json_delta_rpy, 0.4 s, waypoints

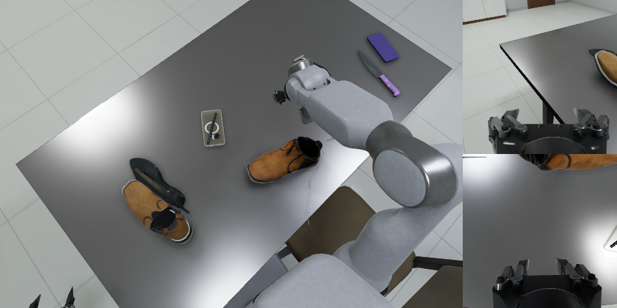R 539 -438 224, 44 -25 -87, 24 96 -15, 44. L 416 455 132, 75 -30 -59, -36 -93 0, 88. Camera 146 36 1104, 33 -22 -92, -56 -83 0

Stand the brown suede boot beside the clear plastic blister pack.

{"right": {"position": {"x": -162.0, "y": -24.0, "z": -9.2}, "rotation": {"roll": 11.4, "pitch": 6.9, "yaw": -2.5}}}
